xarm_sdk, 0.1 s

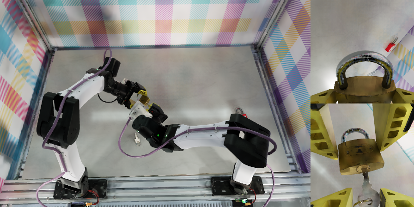R 283 31 139, 91 13 -40, 39 -64 67, 23. L 335 67 131, -4 -78 -62, 55 -54 64, 47. Camera -174 22 948, 51 -1 -86, -2 -100 0
right.set_servo_cartesian([283.2, 31.3, 139.0, 121.0, -39.0, 77.6])
right.set_gripper_position(209)
left.set_servo_cartesian([334.5, 67.0, 130.8, 134.3, 26.7, 20.9])
left.set_gripper_position(433)

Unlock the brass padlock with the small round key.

right.set_servo_cartesian([280.7, 29.2, 140.2, 118.2, -42.3, 80.1])
right.set_gripper_position(0)
left.set_servo_cartesian([328.4, 65.8, 131.9, 134.0, 28.8, 20.3])
left.set_gripper_position(19)
